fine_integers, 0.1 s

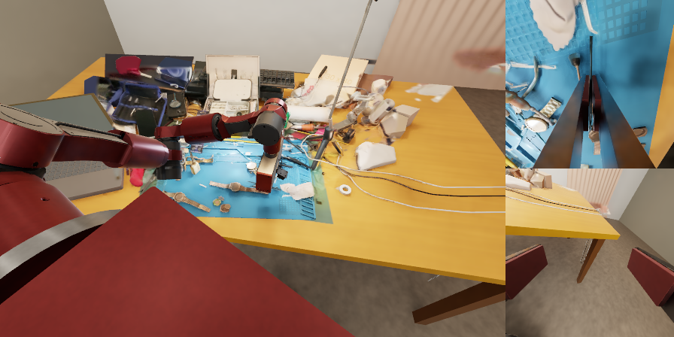R 428 -425 89, 94 -1 -33, 9 -95 29, 92. L 489 274 35, -1 0 -100, -93 -36 1, 3. Base. Head 37 49. Camera 81 35 656, 53 39 -75, 60 -80 0
42829,-42526,8916,24004,3638,16926,9156,48888,27417,3473,25817,-17749,-74,313,0,0,0,6488,8507

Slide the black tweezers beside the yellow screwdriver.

42825,-42542,8921,24001,3633,16925,9156,51473,30230,3265,26587,-16742,3,0,-5,1,3,6467,8494
